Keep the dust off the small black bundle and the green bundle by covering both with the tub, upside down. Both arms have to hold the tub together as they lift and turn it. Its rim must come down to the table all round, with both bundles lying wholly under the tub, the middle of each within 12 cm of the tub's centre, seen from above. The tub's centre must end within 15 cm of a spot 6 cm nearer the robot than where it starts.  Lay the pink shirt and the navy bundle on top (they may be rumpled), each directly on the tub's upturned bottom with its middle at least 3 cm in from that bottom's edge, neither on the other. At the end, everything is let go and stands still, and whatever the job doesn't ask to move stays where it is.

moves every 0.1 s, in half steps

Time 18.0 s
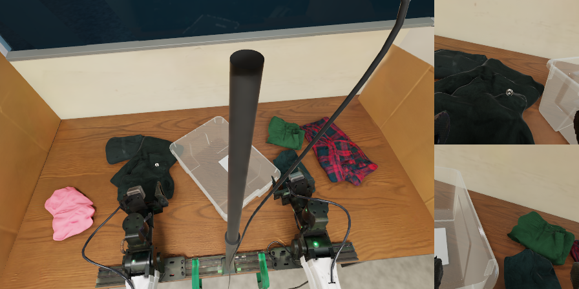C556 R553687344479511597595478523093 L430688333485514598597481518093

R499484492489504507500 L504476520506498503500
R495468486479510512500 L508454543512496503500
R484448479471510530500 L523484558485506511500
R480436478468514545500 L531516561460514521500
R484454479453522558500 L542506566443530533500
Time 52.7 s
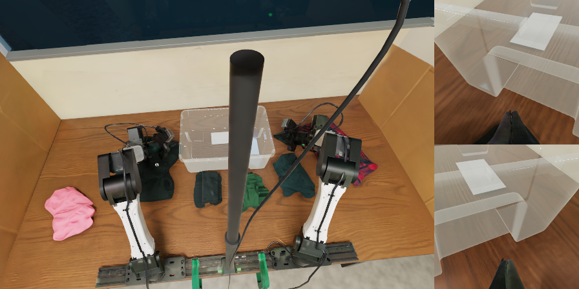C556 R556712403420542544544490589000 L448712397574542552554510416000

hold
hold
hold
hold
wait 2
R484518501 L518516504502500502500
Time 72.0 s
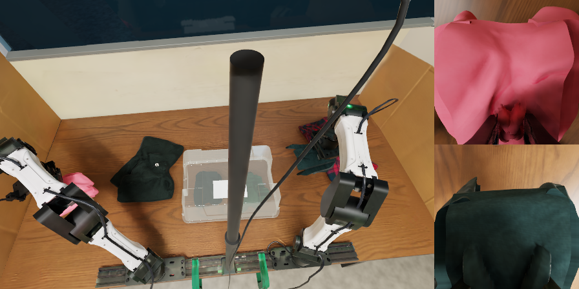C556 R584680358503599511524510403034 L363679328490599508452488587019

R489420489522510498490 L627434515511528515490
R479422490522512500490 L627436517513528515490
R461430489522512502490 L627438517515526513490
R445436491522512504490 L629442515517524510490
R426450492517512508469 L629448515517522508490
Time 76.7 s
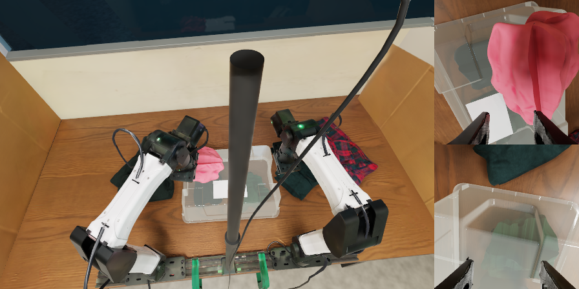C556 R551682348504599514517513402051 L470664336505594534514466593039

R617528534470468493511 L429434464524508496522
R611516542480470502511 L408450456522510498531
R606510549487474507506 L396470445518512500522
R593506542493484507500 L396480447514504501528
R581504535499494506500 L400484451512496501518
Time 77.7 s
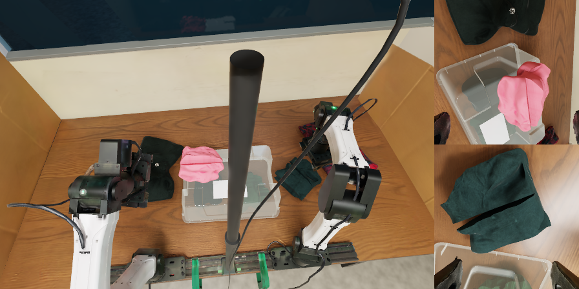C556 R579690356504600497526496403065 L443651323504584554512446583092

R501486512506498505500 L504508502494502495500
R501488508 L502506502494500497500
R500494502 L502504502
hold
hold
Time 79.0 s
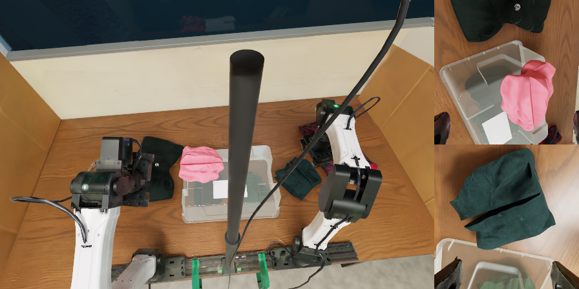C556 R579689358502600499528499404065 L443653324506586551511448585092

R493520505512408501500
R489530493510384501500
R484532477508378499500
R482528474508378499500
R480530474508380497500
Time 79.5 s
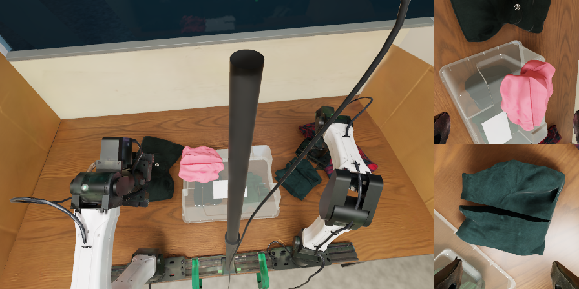C556 R578695357500600507581504441065 L443653324506586551511448585092

R480532474510380495500
R480532474510380495500
R480530472511380493500
R480532474513380493500
R480532474515382491500
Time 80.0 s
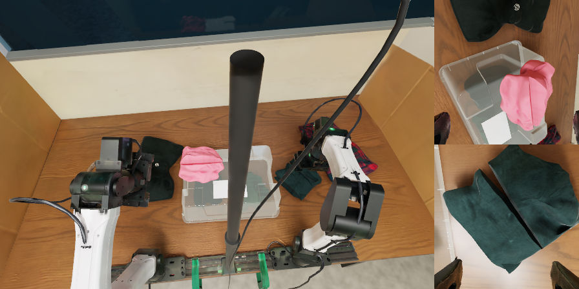C556 R576701354497599513600502509065 L443652324506585552511448585092

R480534476515386489500
R480538480515402491500
R481544484513418491500
R482558480504446496500
R480570472496470502500
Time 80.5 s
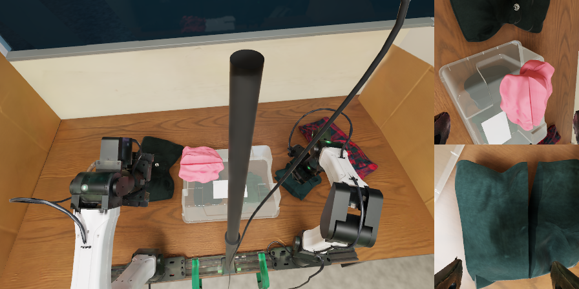C556 R575710352495598519583493556065 L443652324506585552511448585092

R480570478494484503500
R479570484492492505500
R483562488493494505500
R481554488493496505500
R479544488496496504495
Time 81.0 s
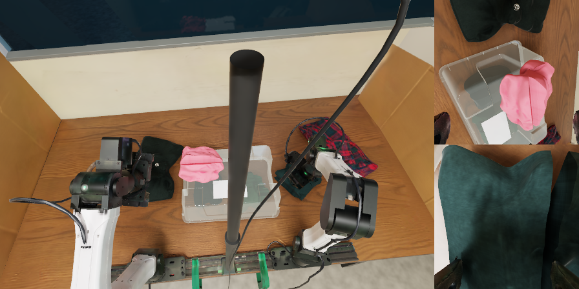C556 R574720353495598518581494558064 L443652324506585552511448585092

R479540486496496504495
R479532486496496504487
R481530484494496503489
R481526482494496503479
R481522482496496504484
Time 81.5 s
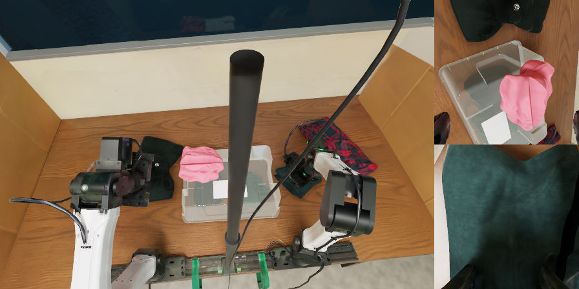C556 R574722353494598518581494559038 L443652324506585552511448585092

R481520482496496504492
R481518482496496504500
R483516484496498504500
R485512487
R489508489496498504482
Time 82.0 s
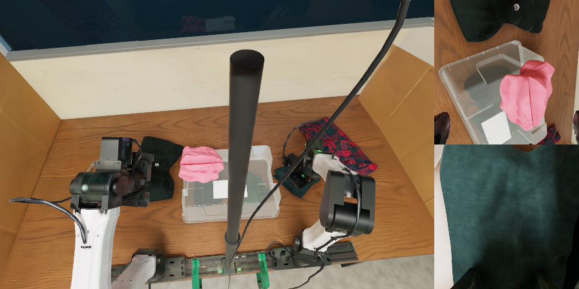C556 R573723352494598518580494560033 L443652324506585552511448585092

R491506489496500504482
R491504489496500504468
R493502489496500504469
R495500492498500504469
R497498494
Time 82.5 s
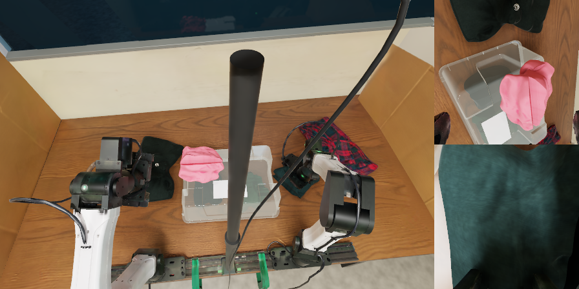C556 R573724352494598517580494560031 L443652324506585552511448585092

R497498494
R497498494
R499500494498500502479
R501498494498500500479
R501498494498500500479
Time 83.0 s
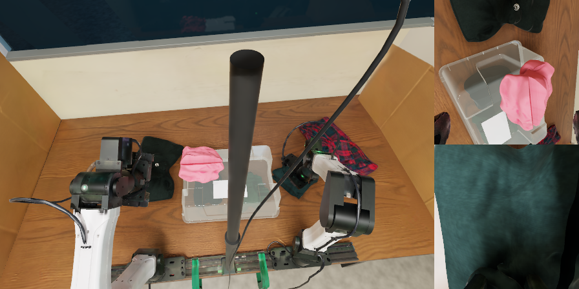C556 R572723352493598517580495560022 L443652324506585552511448585092

R500498496
hold
hold
hold
hold
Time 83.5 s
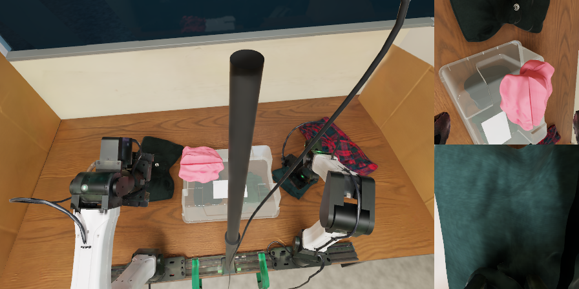C556 R572723351492598517580496560022 L443652324506585552511448585092

hold
hold
R506486501498500500490
R510476497496498500490
R519462512
R529452531506498499490
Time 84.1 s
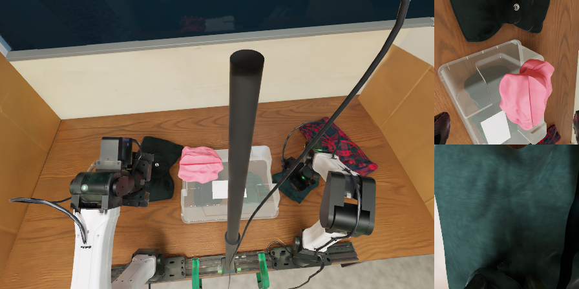C556 R571722346491599507579503561022 L443652324506585552511448585092

R536440549514498497490
R543436562516498497490
R545432560516496497490
R545430558514496497490
R545422554516492497490
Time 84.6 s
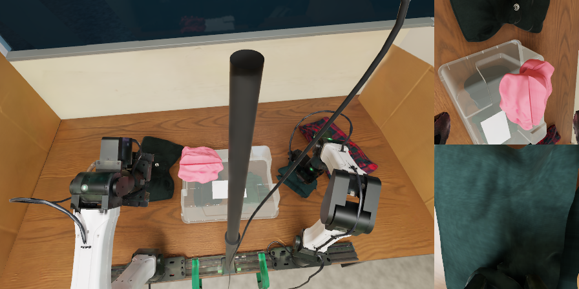C556 R577713350491599506579504562022 L443652324506585552511448585092

R545416554516488497490
R546404552520482496490
R544398550523478494490
R536390545525472494490
R533386541525468492490
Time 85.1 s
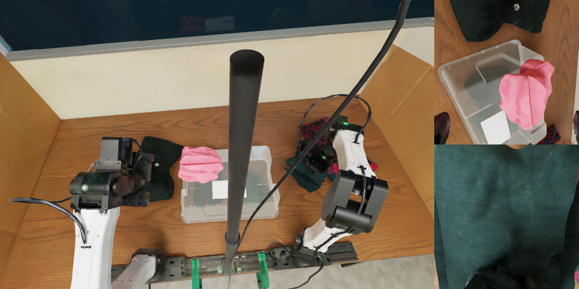C556 R582696353490599507571502571022 L443652324506585552511448585092

R521382536529464490490
R515380533531462489490
R500378526533460489490
R490372523539458487490
R470378517541456490490
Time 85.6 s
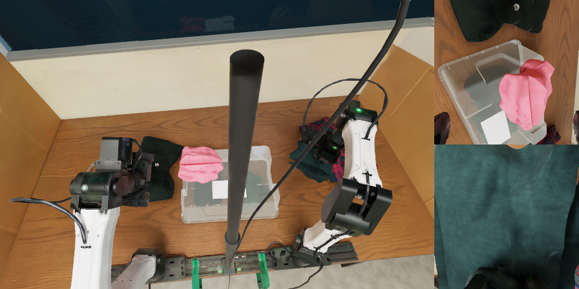C556 R581678353491599513553493585022 L443652324506585552511448585092

R451386514539454489490
R431406510537456493490
R423418507533458493490
R418434501528464496490
R414442498526468498490
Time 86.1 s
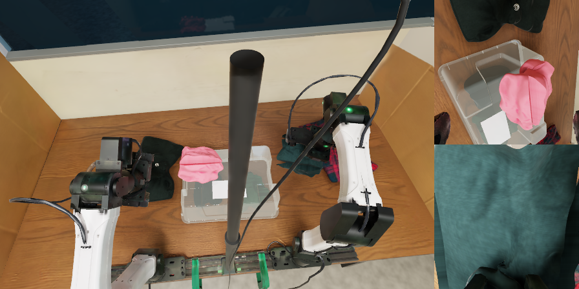C556 R565667351488597521526483595022 L443652324506585552511448585092

R414452494524474500490
R412462492520478500490
R415474491514484501490
R418484493512488501490
R426488496510492501490
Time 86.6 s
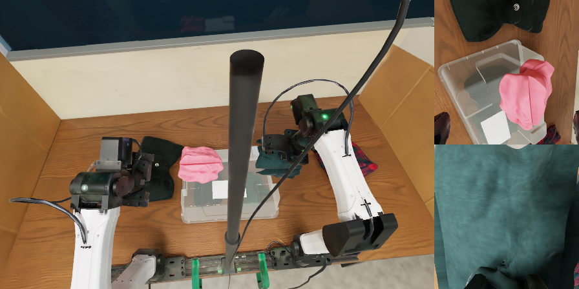C556 R545665346483596521505480598022 L443652324506585552511448585092

R430490498512494501490
R438492503512498503490
R443496505510498503490
R449500506508498503490
R449504506506496503490
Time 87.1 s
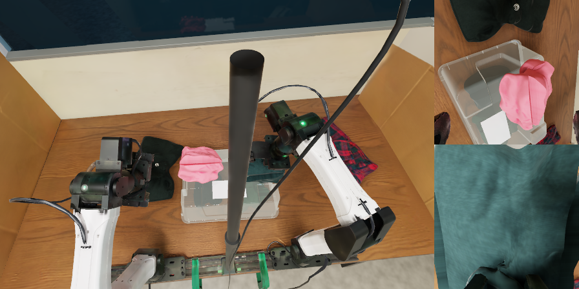C556 R532667343481596519496480598022 L443652324506585552511448585092

R467502511506500501490
R484496517508504501490
R496490522510506503490
R498488522512506503490
R496486522512506503490
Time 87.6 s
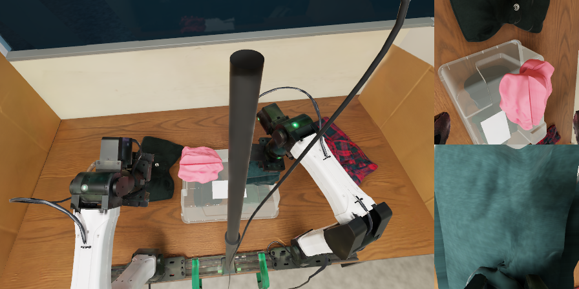C556 R529669342482597518495481598022 L443652324506585552511448585092

R496486520512504503490
R499486514508504503490
R499488510506502503490
R499488508
R499488508
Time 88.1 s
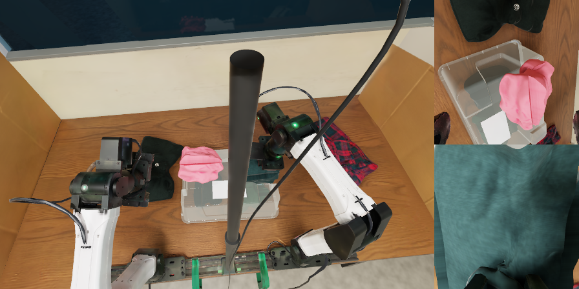C556 R529668344482596520496479598022 L443652324506585552511448585092

R499490506
R499490506
R500492504
R502494502
hold
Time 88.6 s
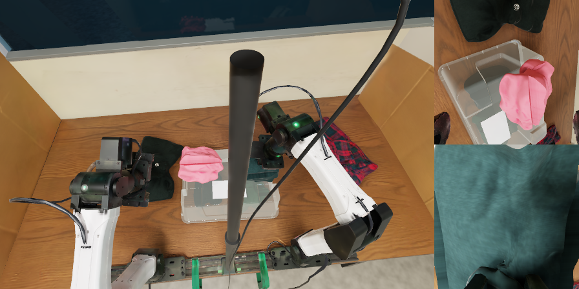C556 R529667345481596521496477597022 L443652324506585552511448585092

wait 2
R496508502
R493518505502500502490
R496530502
R501546490494500497490
R503552484490500497490
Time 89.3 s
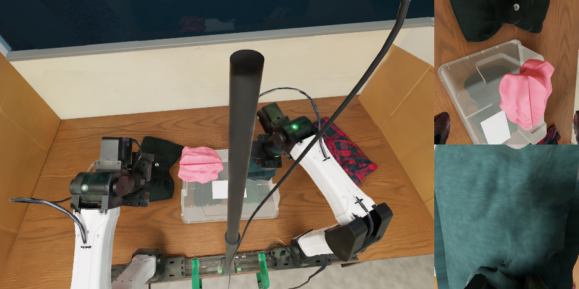C556 R527669347479595525497474597022 L443652324506585552511448585092

R501550486490500497490
R504550482490500497490
R504550478488500497490
R504540478488500497490
R502528482492500497490
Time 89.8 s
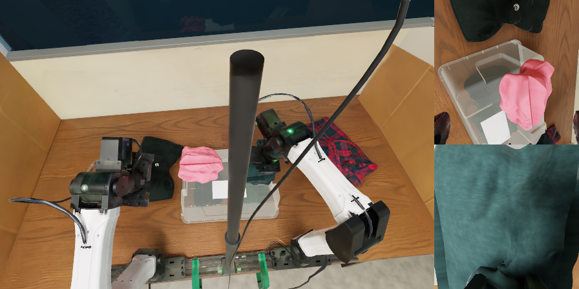C556 R528675346480595522497477597022 L443652324506585552511448585092

R501522484492500497514
R501522484492500497511
R501522484492500497509
R501522484492498497500
R499518486494498497500
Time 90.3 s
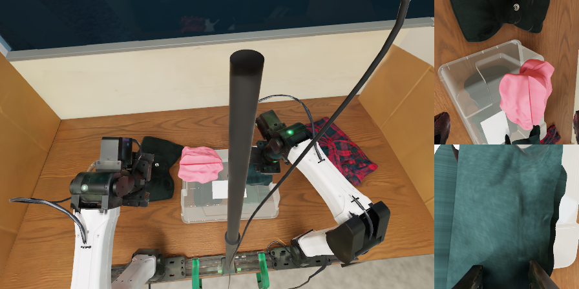C556 R528677345481596521497478597033 L443652324506585552511448585092

R499514490
R499508494
R500504496
hold
hold
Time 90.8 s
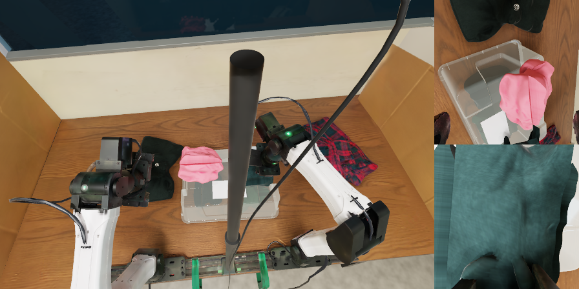C556 R528678344481596519497480598033 L443652324506585552511448585092

hold
hold
R513472485498498500500
R527446470496496498500
R542422476508492501509
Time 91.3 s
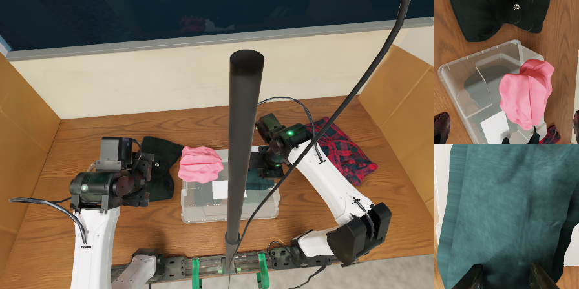C556 R531676339484598514495485599035 L443652324506585552511448585092

R551408496528488506509
R577418495538486507526
R594430484540482505522
R600446477538480505527
R595468470532478503517
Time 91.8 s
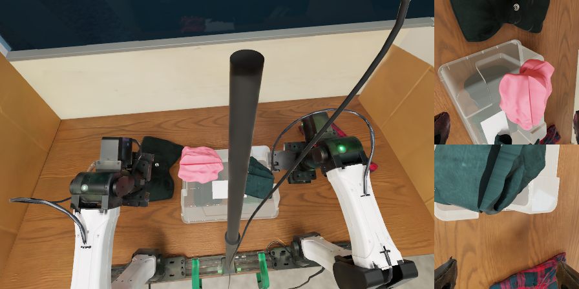C556 R550660336480590539497460592076 L443652324506585552511448585092

R591482474524488500521
R588486480520498500514
R551492488512496499506
R516498497506490501500
R496502500502488502500
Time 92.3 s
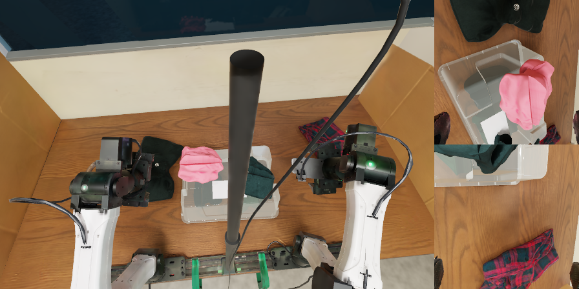C556 R564658333482585549499450587092 L443652324506585552511448585092

R498502500500492502500
hold
hold
hold
hold
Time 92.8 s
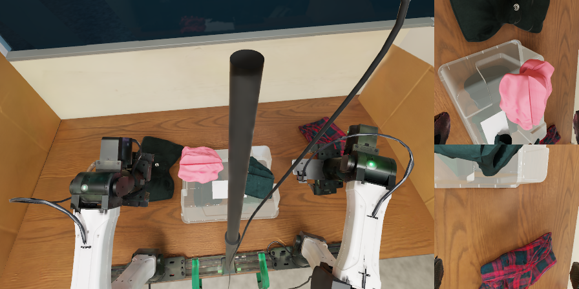C556 R563658333480585549496449586092 L443652324506585552511448585092

hold
hold
hold
hold
hold
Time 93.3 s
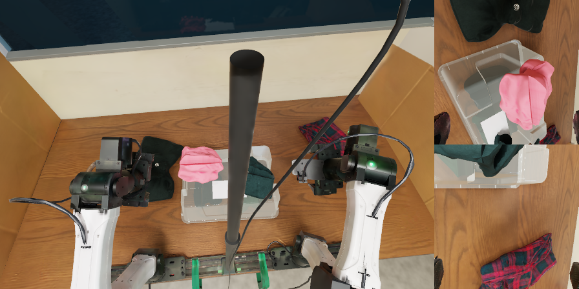C556 R563658332479585549496449586092 L443652324506585552511448585092

hold
hold
hold
hold
hold
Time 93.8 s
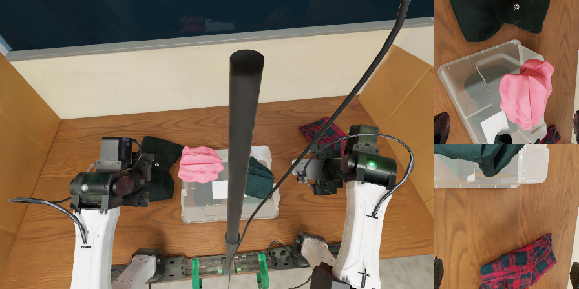C556 R563658332479585549496449586092 L443652324506585552511448585092

hold
hold
hold
hold
hold
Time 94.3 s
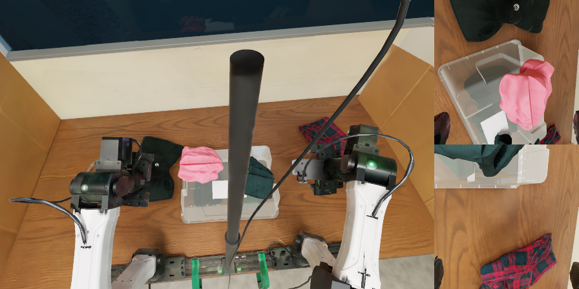C556 R563658332479585549496449586092 L443652324506585552511448585092

done
